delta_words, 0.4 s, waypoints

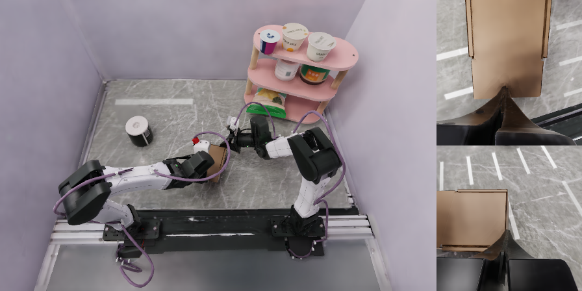R 38 871 520, -92 32 21, 22 0 98, 0. L -38 872 385, 26 76 59, 96 -15 -23, 0. Camera 949, 2 86 51, 100 -3 0

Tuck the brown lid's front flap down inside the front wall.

R right 2 down 3 near 1 tipnear 1 L right 2 down 17 away 3 tipaway 3 ccw 1 tipleft 2
